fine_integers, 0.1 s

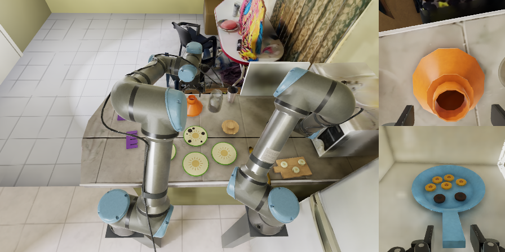R 542 -697 80, 12 -84 -54, -99 -15 0, 46. L 640 13 114, 0 0 -100, -16 -99 0, 87. Camera -191 47 997, 57 -2 -82, -1 -100 1
54203,-69736,7978,17498,-15068,9604,4633,64037,1311,11406,31297,-2547,-48,8744

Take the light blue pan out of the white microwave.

54190,-69935,7909,17496,-15046,9634,4596,64027,1314,11402,31295,-2556,-36,8747
